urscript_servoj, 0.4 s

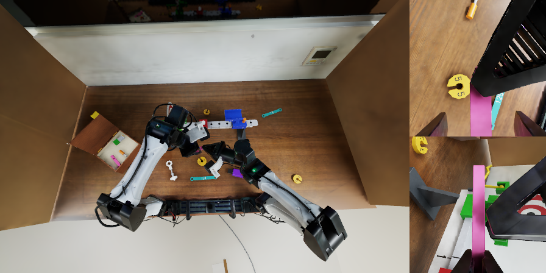R joints 35 63 31 14 -27 -92, 243 19 221, 42 86 -29, 21 21 95, 8. L joints -25 86 83 -75 28 37, 240 55 233, -3 -50 -86, -89 -37 25, 44. Camera 40 22 909, 35 0 -94, -3 -100 -1
servoj([0.6142, 1.1054, 0.5376, 0.2361, -0.4795, -1.6043]) # right
rq_move(234) # right
servoj([-0.4317, 1.5048, 1.4571, -1.3055, 0.4894, 0.6523]) # left
rq_move(133) # left

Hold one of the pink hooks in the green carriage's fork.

servoj([0.6144, 1.0989, 0.5410, 0.2361, -0.4837, -1.6008]) # right
rq_move(255) # right
rq_move(132) # left
